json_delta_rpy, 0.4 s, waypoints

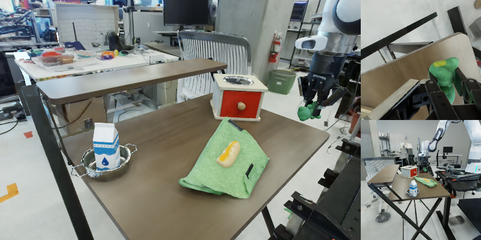R 486 -239 62, -3 -1 -100, -95 31 2, 28. Camera 280 442 312, 68 -57 -46, -62 -78 5

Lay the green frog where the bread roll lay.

{"arm": {"position": {"x": -10.2, "y": -0.5, "z": -33.3}, "rotation": {"roll": 0.8, "pitch": -1.3, "yaw": 0.3}, "grip": 0.00}}
